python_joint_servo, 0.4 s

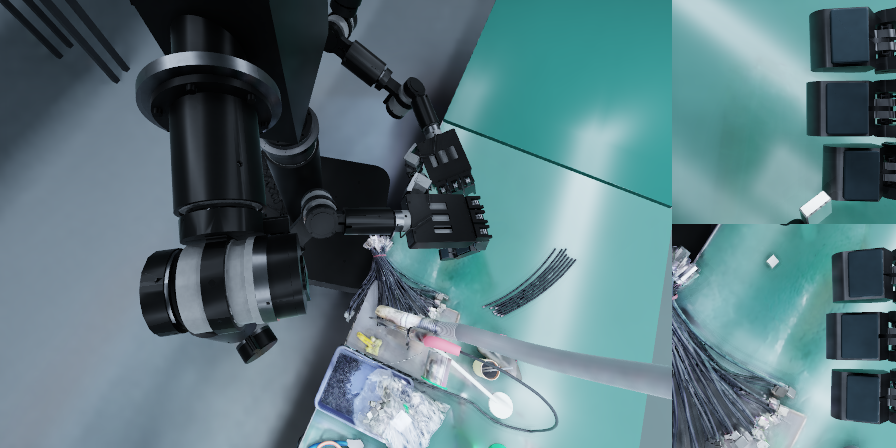R joints 86 -77 -119 -118 132 -48 -139, 369 -180 222, -11 -2 -99, -91 41 9, 31, tips -112 -67 129, -102 -103 126, -78 -121 128, -55 -140 121. L joints -78 -98 -96 80 -89 -47 -43, 411 -14 65, 23 16 -96, 89 -44 14, 10, tips -113 71 127, -94 93 120, -65 104 117, -42 121 109. Torso joints 42. Base. Camera 197 -452 920, -6 31 -95, 98 19 0
right.servo_j([1.495, -1.341, -2.083, -2.053, 2.305, -0.836, -2.424])
right.gripper.move(0.031)
right.move_thumb(-0.112, -0.067, 0.129)
right.move_index(-0.102, -0.103, 0.126)
right.move_middle(-0.078, -0.121, 0.128)
right.move_ring(-0.055, -0.140, 0.121)
left.servo_j([-1.361, -1.714, -1.674, 1.394, -1.547, -0.815, -0.745])
left.gripper.move(0.010)
left.move_thumb(-0.113, 0.071, 0.127)
left.move_index(-0.094, 0.093, 0.120)
left.move_middle(-0.065, 0.104, 0.117)
left.move_ring(-0.042, 0.121, 0.109)
torso.move(0.042)
base.move(0.000, 0.000, 0.000)

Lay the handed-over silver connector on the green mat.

right.servo_j([1.492, -1.345, -2.080, -2.053, 2.304, -0.833, -2.425])
right.gripper.move(0.030)
right.move_thumb(-0.112, -0.068, 0.129)
left.servo_j([-1.440, -1.703, -1.676, 1.228, -1.571, -0.731, -0.886])
left.gripper.move(0.009)
left.move_thumb(-0.112, 0.070, 0.127)
left.move_index(-0.093, 0.093, 0.121)
left.move_ring(-0.042, 0.120, 0.109)
